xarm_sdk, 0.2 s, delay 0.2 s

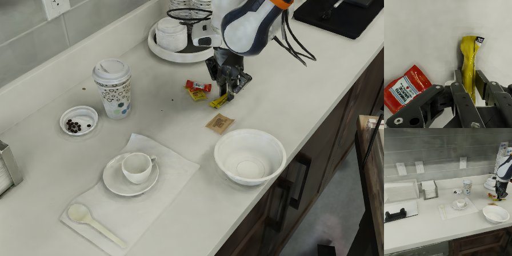R 460 -217 19, -1 -2 -100, -82 57 0, 20. Camera 407 663 754, 12 -70 -70, -99 -16 0
arm.set_servo_cartesian([460.1, -217.0, 19.1, 179.9, -1.1, -124.6])
arm.set_gripper_position(202)

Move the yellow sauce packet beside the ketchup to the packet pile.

arm.set_servo_cartesian([464.6, -217.8, 16.1, 180.2, -0.1, -124.4])
arm.set_gripper_position(343)
